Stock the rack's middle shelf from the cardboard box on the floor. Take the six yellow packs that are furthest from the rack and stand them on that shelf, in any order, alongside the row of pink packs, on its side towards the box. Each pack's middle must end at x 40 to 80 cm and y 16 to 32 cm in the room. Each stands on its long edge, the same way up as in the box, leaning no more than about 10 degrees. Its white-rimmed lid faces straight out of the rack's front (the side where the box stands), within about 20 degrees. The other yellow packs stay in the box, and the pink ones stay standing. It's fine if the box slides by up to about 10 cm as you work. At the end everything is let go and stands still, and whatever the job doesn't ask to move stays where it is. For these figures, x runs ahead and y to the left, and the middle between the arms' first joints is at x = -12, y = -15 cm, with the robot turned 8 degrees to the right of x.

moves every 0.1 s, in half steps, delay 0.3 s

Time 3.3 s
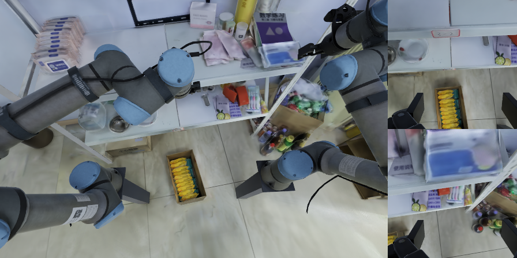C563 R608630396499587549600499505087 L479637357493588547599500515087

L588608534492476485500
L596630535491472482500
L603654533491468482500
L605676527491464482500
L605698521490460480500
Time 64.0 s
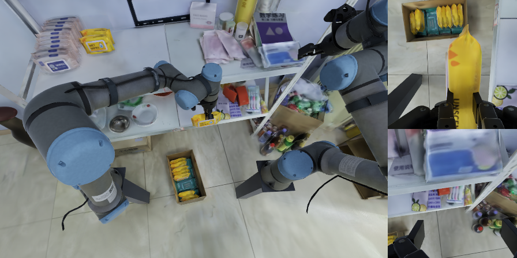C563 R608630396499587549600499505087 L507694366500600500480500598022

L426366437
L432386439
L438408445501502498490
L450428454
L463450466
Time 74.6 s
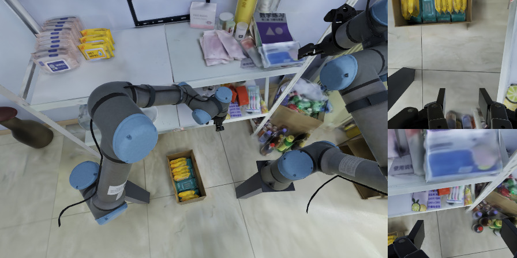C563 R608630396499587549600499505087 L526741370500600501476500597041

L450762454500496500500
L435748438
L423728427498496499500
L413708420497496501500
L407684418
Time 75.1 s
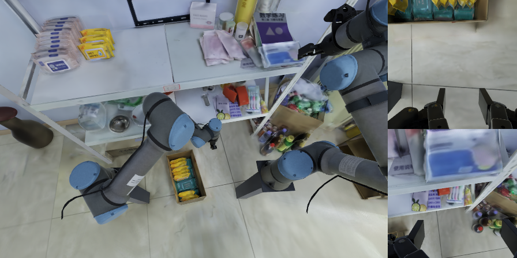C563 R608630396499587549600499505087 L521803365500600501473499596041

L406662417
L407638418500498500500
L414616424
L424592432500496500500
L437572443
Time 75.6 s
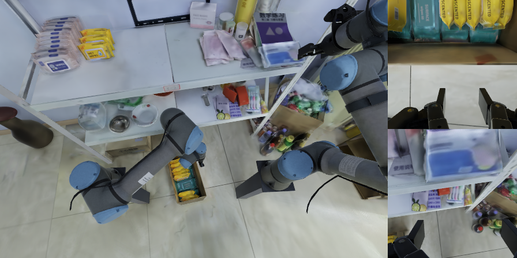C563 R608630396499587549600499505087 L501847348500600500471500596041

L452550456
L469530473
L486512487
L496504494
hold
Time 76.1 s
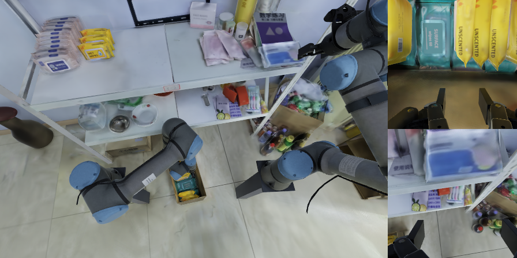C563 R608630396499587549600499505087 L487865335501600500469500595041

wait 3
L501524503
L503574503
L503620503500498500500
L500610500
L498558499
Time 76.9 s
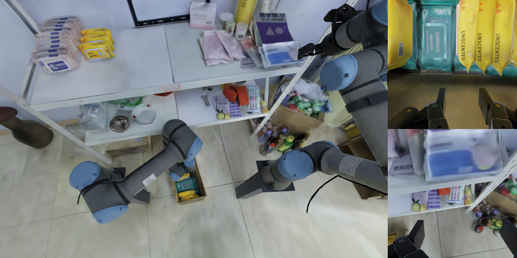C563 R608630396499587549600499505087 L486868334500600500469500595041

L498514499
hold
hold
hold
L499510502
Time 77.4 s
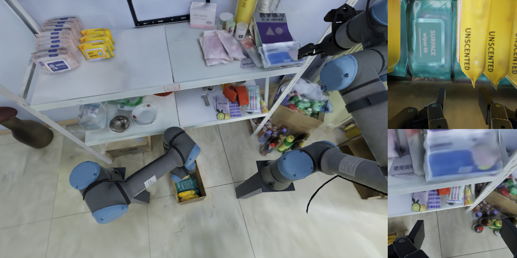C563 R608630396499587549600499505087 L486884334500600500468500595041

L501520503
L499528502
L498526499
L498524499
L498522499
L495520496
L492518493499502502500
L486512491499504502500
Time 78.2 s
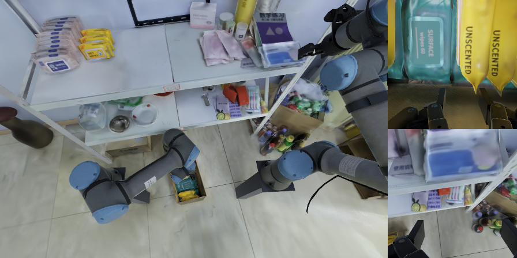C563 R608630396499587549600499505087 L486890334501600500468500595041

L483508488500506500500
L479504487500506500500
L479504488500506500500
L477502492
L477502492500506500500
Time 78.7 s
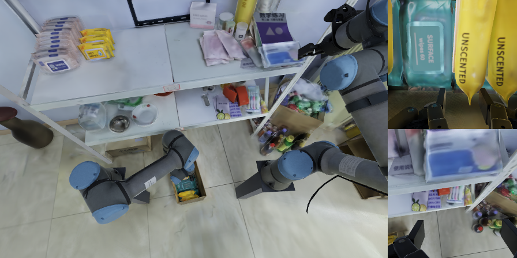C563 R608630396499587549600499505087 L484892332500600500471500596041

L475502492
L473502491500506500500
L471500492500506500500
L471500492500506500500
L472500490500506500500
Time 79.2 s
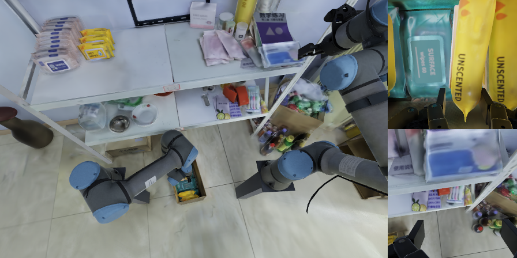C563 R608630396499587549600499505087 L479893331500600500475500597041

L472502490
L481502494
L483502494500504500500
L483500494
L481500494
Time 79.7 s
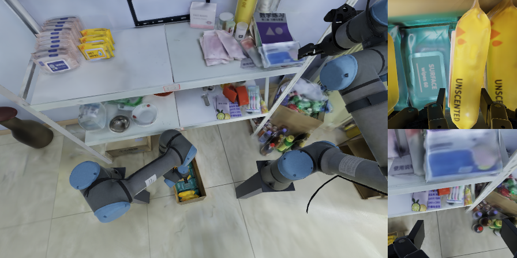C563 R608630396499587549600499505087 L473893329500600500479500598041

L483500494500502500500
L483502494
L485502495500504500500
L487502495
L487500494500504500500
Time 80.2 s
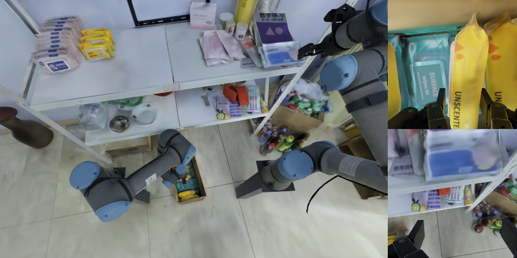C563 R608630396499587549600499505087 L470892328500600500481500598041

L489500494
L492500497
L492502497
L494502498499500502460
L497502497499500502460
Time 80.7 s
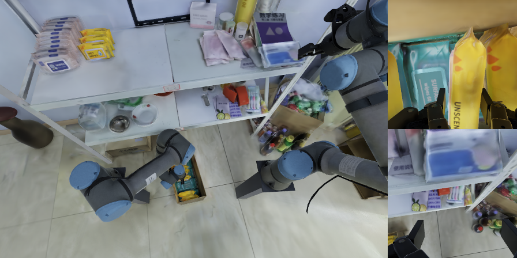C563 R608630396499587549600499505087 L467892327500600500483500599041

L498500499500500500461
L501500503501500498474
L502500501500502500476
L501500498500502500476
L500500500500500500477
